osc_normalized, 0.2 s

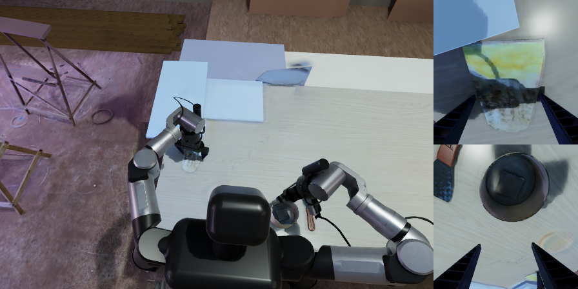R 272 -239 182, 14 19 -97, -63 78 6, 76. L 488 178 65, 0 0 -100, -21 -98 0, 102. Camera -112 16 1140, 53 4 -85, 8 -100 1

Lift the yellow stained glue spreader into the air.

[0.000, 0.000, 0.000, 0.000, 0.000, 0.000, -0.48, 0.001, 0.000, 0.000, 0.003, -0.001, 0.000, -0.98]
